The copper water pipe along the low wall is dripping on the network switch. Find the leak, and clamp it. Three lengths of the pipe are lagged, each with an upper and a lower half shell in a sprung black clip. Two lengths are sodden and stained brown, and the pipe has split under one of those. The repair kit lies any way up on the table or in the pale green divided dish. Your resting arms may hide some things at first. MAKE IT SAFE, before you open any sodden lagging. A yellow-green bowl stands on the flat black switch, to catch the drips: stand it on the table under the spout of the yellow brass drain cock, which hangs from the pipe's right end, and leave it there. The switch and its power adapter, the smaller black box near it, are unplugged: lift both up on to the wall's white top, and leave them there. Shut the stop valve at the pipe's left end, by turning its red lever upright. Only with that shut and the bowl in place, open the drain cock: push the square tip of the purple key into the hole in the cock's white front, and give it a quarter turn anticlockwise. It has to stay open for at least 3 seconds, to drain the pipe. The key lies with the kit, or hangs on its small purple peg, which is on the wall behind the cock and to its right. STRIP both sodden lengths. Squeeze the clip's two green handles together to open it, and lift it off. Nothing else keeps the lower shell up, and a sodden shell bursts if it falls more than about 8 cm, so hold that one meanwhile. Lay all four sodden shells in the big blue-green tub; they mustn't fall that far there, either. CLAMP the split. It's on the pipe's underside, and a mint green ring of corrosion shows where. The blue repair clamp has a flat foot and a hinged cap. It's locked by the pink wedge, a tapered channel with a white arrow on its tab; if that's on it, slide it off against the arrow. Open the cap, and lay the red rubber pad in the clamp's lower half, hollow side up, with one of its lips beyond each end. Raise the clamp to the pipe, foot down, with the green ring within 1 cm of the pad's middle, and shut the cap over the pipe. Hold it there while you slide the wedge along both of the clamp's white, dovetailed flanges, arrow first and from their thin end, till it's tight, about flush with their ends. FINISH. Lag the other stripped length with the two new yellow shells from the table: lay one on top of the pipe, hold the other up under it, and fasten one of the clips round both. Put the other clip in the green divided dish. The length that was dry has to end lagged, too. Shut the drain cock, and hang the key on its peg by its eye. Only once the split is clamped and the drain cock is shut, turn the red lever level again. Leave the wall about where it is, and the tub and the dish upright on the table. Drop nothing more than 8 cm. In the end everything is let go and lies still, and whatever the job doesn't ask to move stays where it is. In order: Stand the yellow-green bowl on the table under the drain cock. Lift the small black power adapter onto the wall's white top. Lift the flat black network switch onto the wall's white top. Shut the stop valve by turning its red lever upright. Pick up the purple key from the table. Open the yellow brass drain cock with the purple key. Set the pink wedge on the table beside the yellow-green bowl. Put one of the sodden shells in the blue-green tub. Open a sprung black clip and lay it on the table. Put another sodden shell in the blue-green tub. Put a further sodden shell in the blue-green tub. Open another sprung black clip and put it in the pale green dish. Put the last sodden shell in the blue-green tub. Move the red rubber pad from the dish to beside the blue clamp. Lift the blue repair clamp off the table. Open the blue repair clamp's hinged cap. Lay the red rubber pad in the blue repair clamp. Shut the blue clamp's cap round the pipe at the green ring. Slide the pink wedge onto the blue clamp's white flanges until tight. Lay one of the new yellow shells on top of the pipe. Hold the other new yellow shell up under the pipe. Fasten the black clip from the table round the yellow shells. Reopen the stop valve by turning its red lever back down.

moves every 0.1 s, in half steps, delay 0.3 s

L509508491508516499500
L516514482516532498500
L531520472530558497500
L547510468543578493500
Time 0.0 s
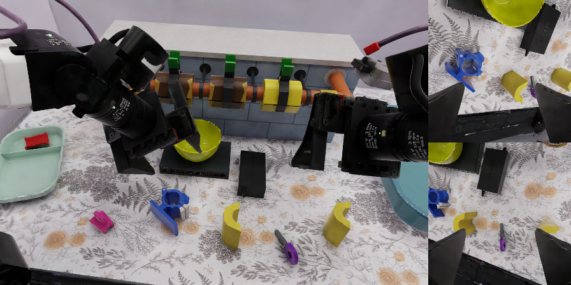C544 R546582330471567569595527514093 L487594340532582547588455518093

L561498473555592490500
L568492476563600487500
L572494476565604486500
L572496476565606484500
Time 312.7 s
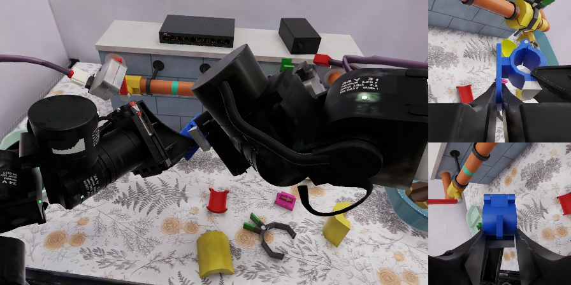C544 R503571334484548586558575469040 L494578336558515580567435464006

R507464491487494512490 L502498496500516496494
R511466487480490516490 L503502494500522498494
R518468480468486522490 L507506489498532496494
R523466471461482527490 L510508485497540494494
R528466465454480534490 L514510480495548493494
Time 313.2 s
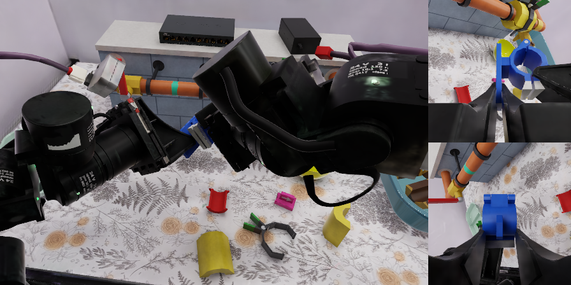C544 R504569333483551584559574467040 L494576336561514578564434462006

R532466460448478538490 L517514474493556491494
R539484451443478543490 L521514471493562489494
R544500447437480546490 L523510469492566487494
R542498449441480551490 L527486471496568482494
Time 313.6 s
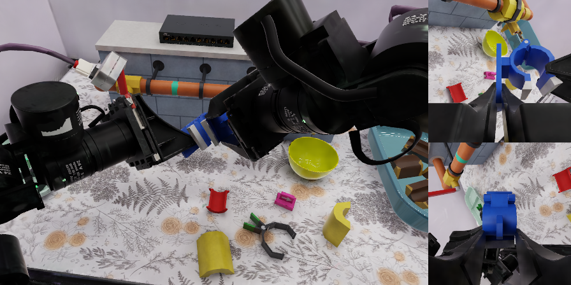C544 R506566331470565570554572457040 L495576335574511566554432451006

R537496451444480559490 L527470473500568480494
R532496448451478562490 L525468471500566480494
R528492446457478565490 L523468471500564480494
R522492445465478564490 L521468469502560480494
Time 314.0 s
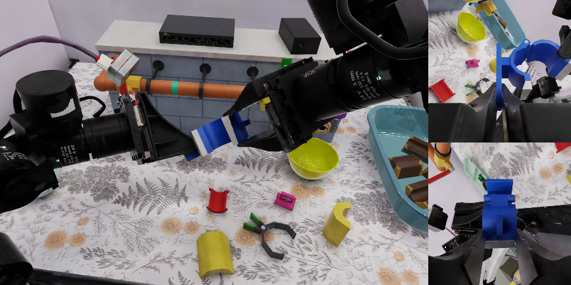C544 R512564326448572546542569441040 L498577333591508540533428439006

R516492450471478562490 L519468470502556480494
R509492457480480555490 L513474470500548482494
R506492461486482550490 L507478471498540486494
R501492470490484539490 L501478478499530488494
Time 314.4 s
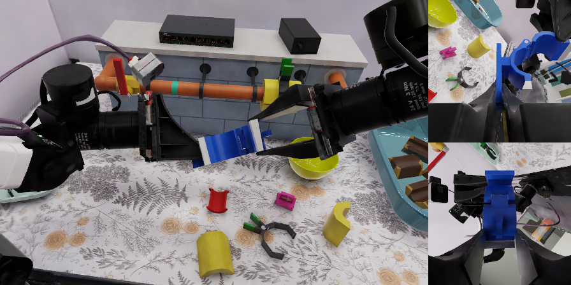C544 R518563321426561528526564428040 L503578330599503512510424436006

R497488476494486533490 L500476484499522490494
R496484480499488526490 L499472488503516490494
R496486484502490520490 L497472490503514492494
R496486486504492516490 L497474492503510494494
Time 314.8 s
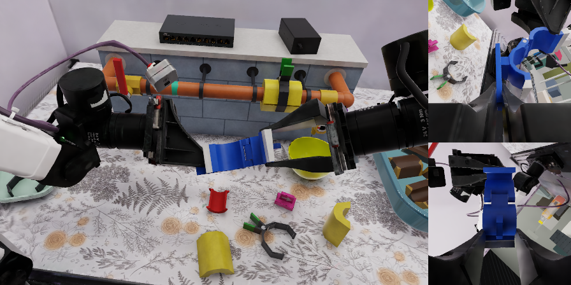C544 R521565318415549520517560422040 L504580327600500496497421439006

R499488490504492514490 L495476494503510494494
R499492490503494512490 L496478496504508496494
R499494492505494509490 L496480496504508496494
R502498496505498506490 L496486496
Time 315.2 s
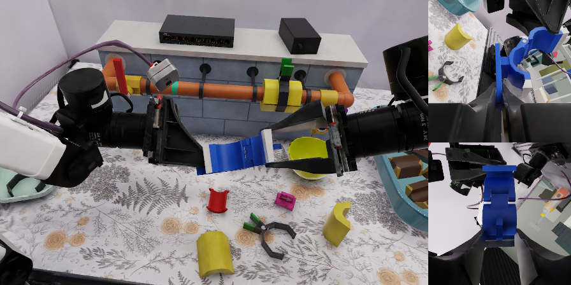C544 R520564317412545517515560422040 L505579326600498494494421439006

L496490498
R502506502 L496494498
R502508502 L496496500
R504510504 L496496500
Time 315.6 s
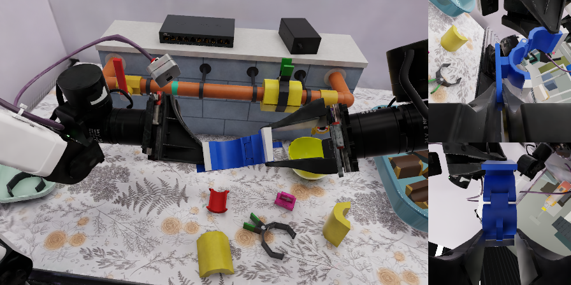C544 R520562316409539515514562423040 L505577326599496491491423437006

R504510504 L496496500
R504510504 L496496500
R504510504 L496498500
R504510504 L496498500
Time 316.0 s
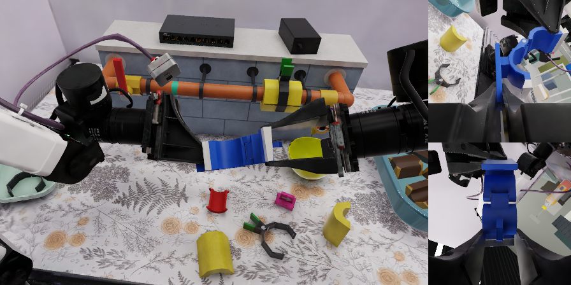C544 R519562316409538515514562423040 L505577326599496490490423437006

R504510504 L496498500
R504510504 L496498500
R504510504 L496498500
R504510504 L496498500
R504510504500502496518 L496498500
R504510504500502496518 L496498500
R504510504500502496518 L496498500
R500512500 L503500506
R498512496 L505500509498492500494
R498512496 L505500511498492500494
R498512498 L505500509498492500494
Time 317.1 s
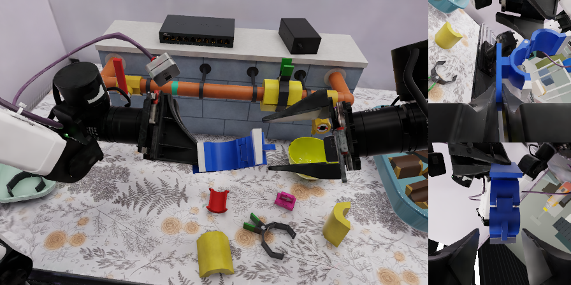C544 R520561317409538516513563424057 L503576324599495486488423438006

R500512500 L505502509498494500494
R500510500 L505502506
R498508498 L502502504
R498506498
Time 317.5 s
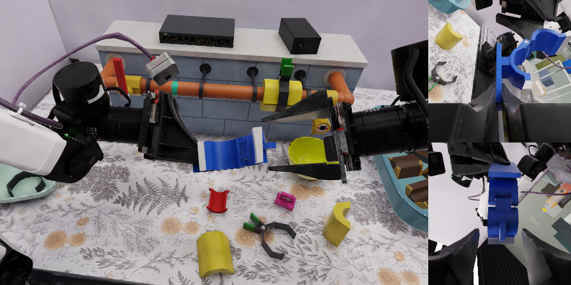C544 R520562317409538517513564424057 L504576325599495488489422438006

R518484496500500500500
R540462493502500500500
R554456494
R557448489
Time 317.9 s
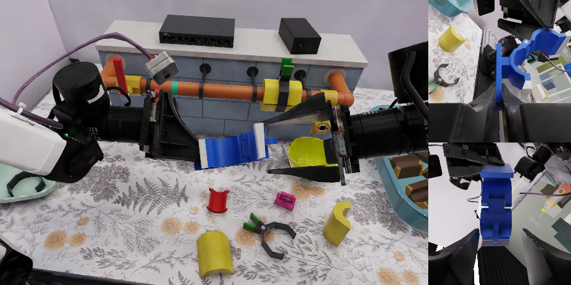C544 R520563316410540516514562423057 L504576326599495490490422438006

R533472476512480501500 L484506488489494505494
R514496468518466498500 L469510477477488509494
R500524464533444488500 L452498465469482510494
R498540464546432483500 L439490459463478510494
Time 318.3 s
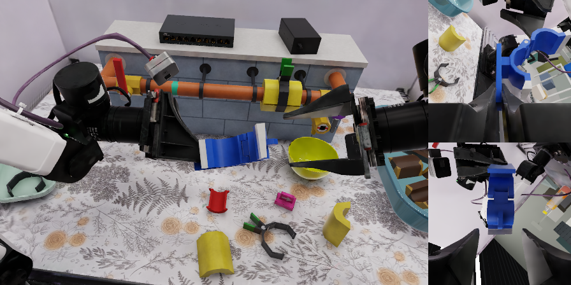C544 R528560317412542519513562423057 L504576326599495490490422438006

R498550464558420481533 L434484465457476511494
R500558462566414480533 L434488467451476514494
R495562472574412481524 L436486465449478514494
R489568489578412479500 L437482461447482514494
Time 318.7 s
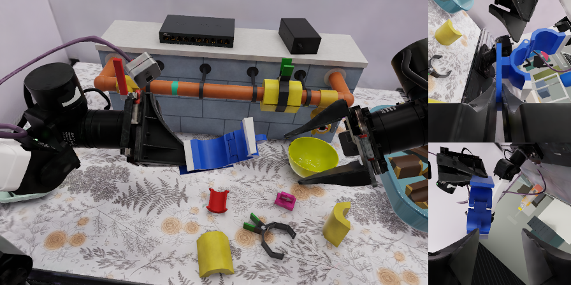C544 R529568315413549503535566433062 L497572321600496498496417444006

R479578506578412479500 L439482459445482514494
R470584522578414479500 L439478457445484514494
R464588534578414477500 L449490462449488512494
R459588547578414479500 L458500465455494509494
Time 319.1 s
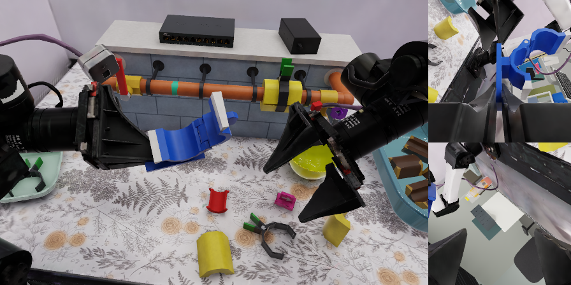C544 R526579310422560481563574475090 L487564316599499512505410456006

R455576564576420481500 L477514472464502506494
R454566576573424484500 L489514475476506503494
R457554583564430483500 L497508474490510501494
R459544585560432481500 L500502480498510500494
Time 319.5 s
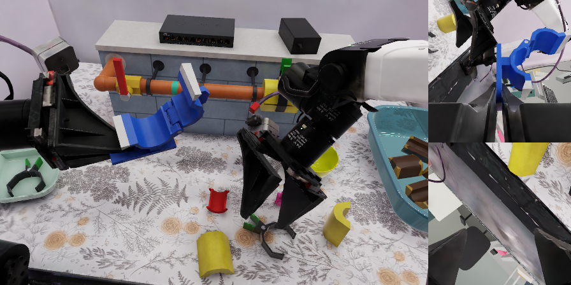C544 R521593310440574470571567521090 L479559313597505523512405470006

R458540589556434481500 L500498482502508500494
R458536591554434480500 L500496484504508498494
R458532591552438482500 L500494486504508498494
R460530589552440482500 L501496490504506498494
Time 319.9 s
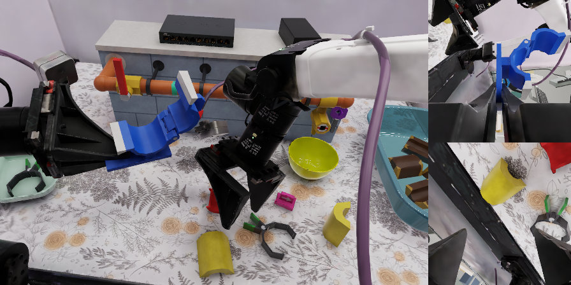C544 R513605319461589474558545568090 L478561312597510523514403481006

R470530576546446483500
R478530569543450485500
R483518560537458490500
R485504558534464494500
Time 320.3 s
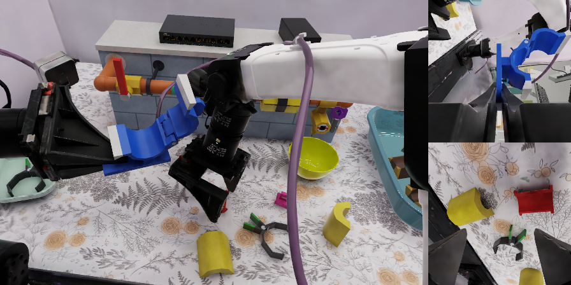C544 R506613330477596485536523590090 L478561310598509520513403480006

R482490550526476501500
R481482540519486504500
R481482530513494507500
R483484524511498507500 L500504502
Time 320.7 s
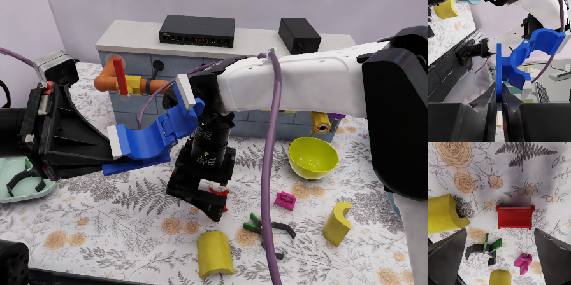C544 R506619335487599494517508598090 L478560310598508519512403479006

R484486520509500505500 L500504502
R484486518507500505500 L500504502
R486486516507500505500 L500504502
R489490511 L500504502
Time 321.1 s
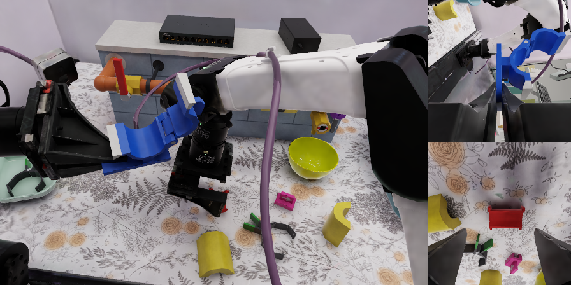C544 R505618337487599498513504599090 L478560310598508520512403477006

R496496504 L500504502
L500504502
L500504502
L498504502
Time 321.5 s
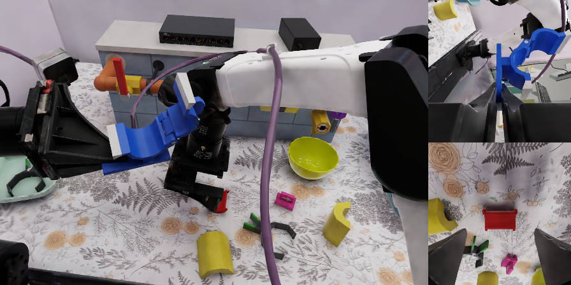C544 R504617339485599501512501599090 L478560310598508520512403478006

L498502502
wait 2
R507524491496500496487
R514550482493500495487
R516564480493500495491
R518576478493500493500
R516572480493500493500
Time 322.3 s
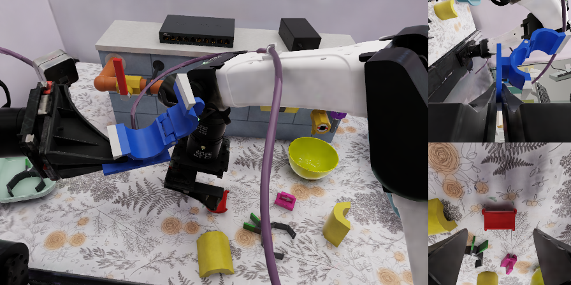C544 R503617340484599501512501599083 L478560310598508520512403478006

R509564487496500496500
R500538496498500500500
R493516505502500504500
R494508503
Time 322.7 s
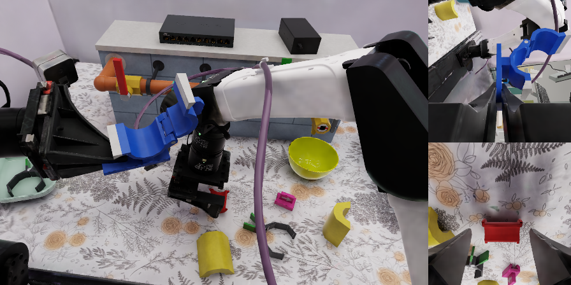C544 R504624338486599500512502599078 L478561310598508520512403479006

R498506498
R502506496
R503506494
R505506493
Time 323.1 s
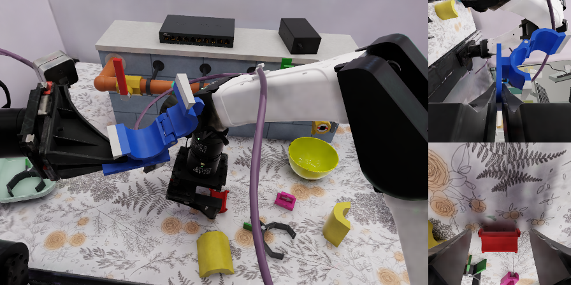C544 R503627340484599502512500599078 L478561310598508520513403479006

R505508493
R505506493
R505506493
R505506493
R505506493
R505506493
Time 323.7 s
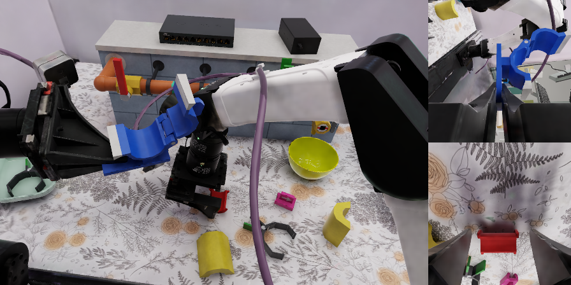C544 R503627340483599502512500599078 L478561310598508520513403479006

R505506493
R504502496
hold
R502502498498502498460
R502502498498502498460
R502502498498500498460
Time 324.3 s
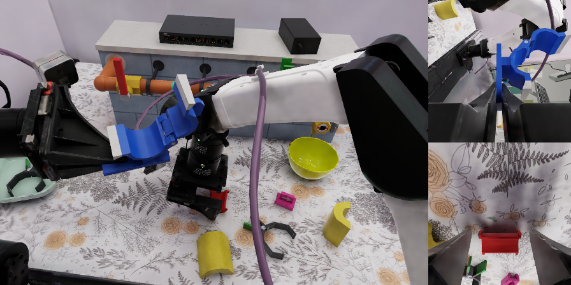C544 R503627339484599502512500599078 L478561310598508520512403479006

R502502498498500498460
R502502498498500498460
R502500498498500498460
hold
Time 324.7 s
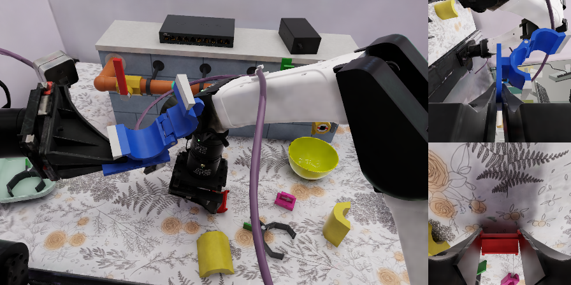C544 R503627339484599502512500599048 L478561310598508520512403479006

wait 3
R502464498
R506428497500500502490
R528400499500496504490
R545378503505490509490
R577356507512482513490 L522524497498500502494
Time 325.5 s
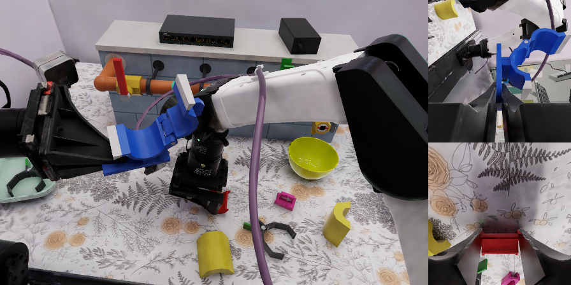C544 R504627338486599500512502599048 L478561310598508520512403479006

R604342512516474516490 L541550493496498502494
R624346510518468514490 L577580483494498503494
R633360503515462510490 L599596483492490503494
R631372497513458507490 L612594493494480501494
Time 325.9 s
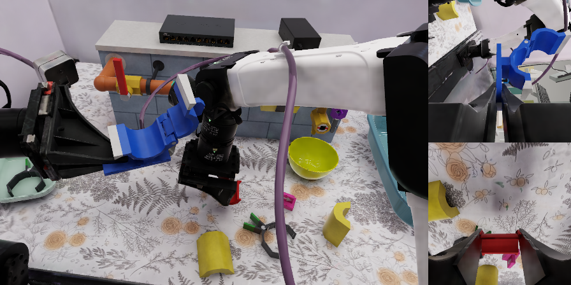C544 R510613338485599499508503600049 L479562310598509518513403479006

R628378493511456505490 L616582509500470496494
R610382491511458505490 L611566540501462492494
R588378494513458509490 L605546556504462485494
R531398492513460509490 L600490583511466471494
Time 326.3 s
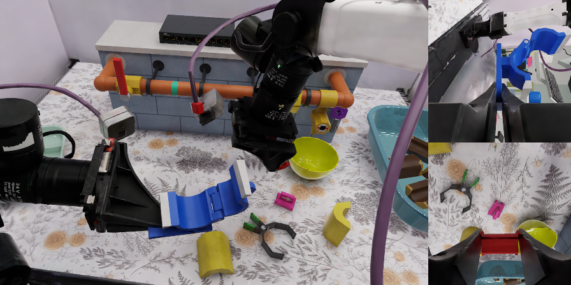C544 R530592340479598503495496600049 L494579298598517504518403483006

R488424487509462507490 L597444589515476458494
R438450489508470503490 L590424596515484454494
R402468491508476501490 L591408604517490452494
R379482496508482501490 L571422592514492460494
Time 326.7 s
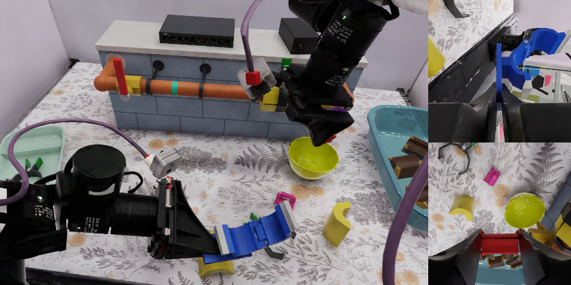C544 R542577341477597503481492598049 L508601302594532512533406492006

R375488498508492501490 L552442565509498471494
R409482494513500505490 L528448529507502477494
R440476489515504508490 L517450512508502479494
R481482476515508508490 L508458503506502483494
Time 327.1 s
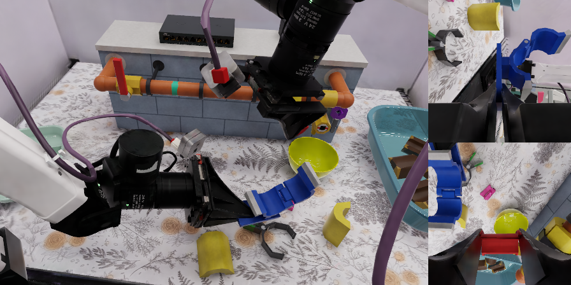C544 R529573338476597501466491593049 L520599317595524519526404492006

R503488470515508510490 L506462501506500485494
R519498456515508510490 L504466504505500487494
R525498451515506510490 L504466504505498487494
R523498453516506512490 L504468504505498487494
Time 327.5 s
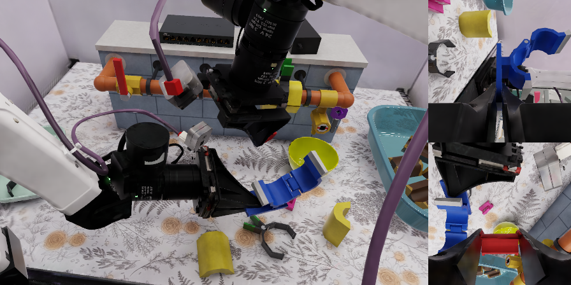C544 R516574335477597500462491592049 L523597320596519519521403491006

R519504456516504512490 L502474504505498489494
R516512460513504509490 L502482504503498494494
R514516464511504507490 L500490502
R504506483511506509490 L500496502
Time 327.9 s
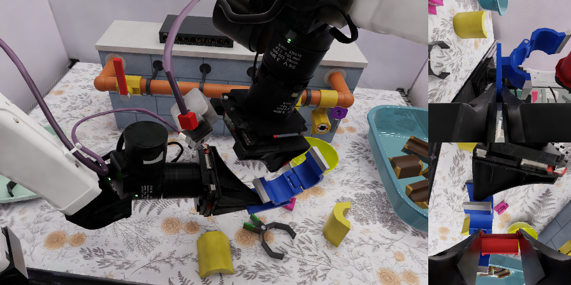C544 R521577325477597501463491592049 L523595320597516518518402490006

R498500500511506509490
R493490513513506509490
R494490515513504509490
R495490513511504509490
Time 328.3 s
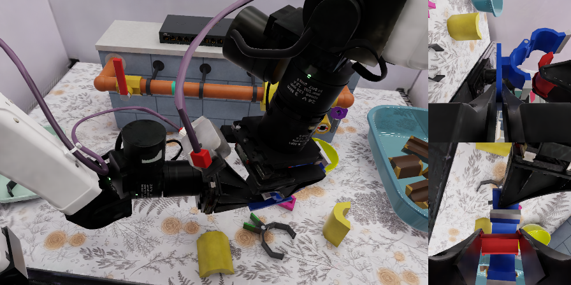C544 R525581316478598500462491592049 L524593320597513519515402489006

R495490511511504509490
R497490508509502507490 L500504500
R497492506507502505490 L500506500
R498496504 L500506500
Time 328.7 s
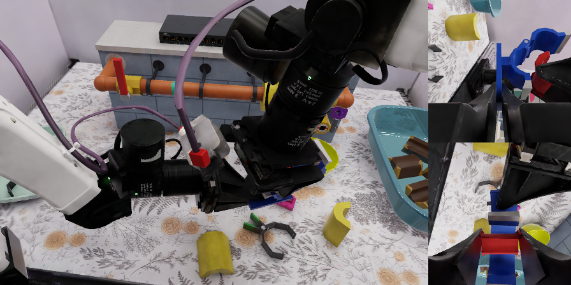C544 R524581316476597503464489593049 L524592320597512519514402488006

L500506498
L500506498
L500504498
hold
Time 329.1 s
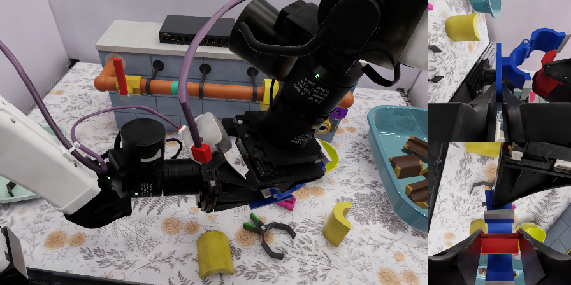C544 R524579318474596507465484592049 L524592320597512519515402488006

hold
hold
hold
hold
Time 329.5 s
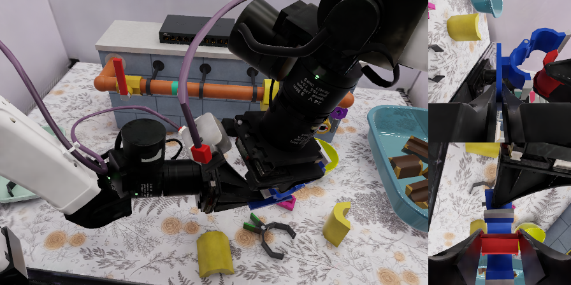C544 R524579318474596507465484592049 L524592320597513519515402489006

R504510502496500504490
R509520505493500509490
R509528507493498513490
R505524511496496517490
R497510508498494516490
R489500505500492514490
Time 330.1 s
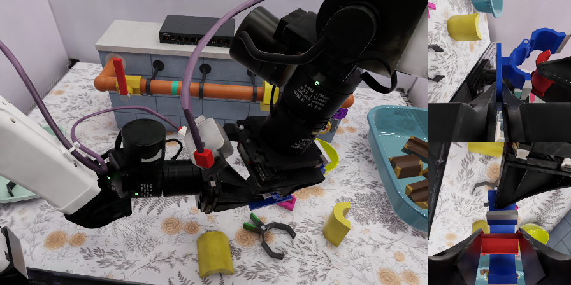C544 R524581317474596505466486593049 L524592320597513519516402489006

R486494504501494510490
R490496503501494508490
R492498501501496506490
R494498501498496504490
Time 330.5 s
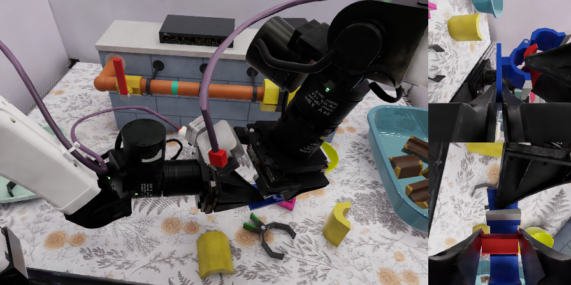C544 R526585318470595503467486593049 L524593320597514519516402489006

R496496500
R496496500
R498496502
R498496502
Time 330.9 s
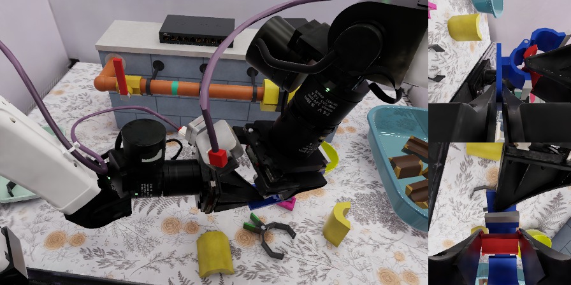C544 R526585318468595503466486593049 L524593320597514519516402489006

R498496502
hold
hold
hold
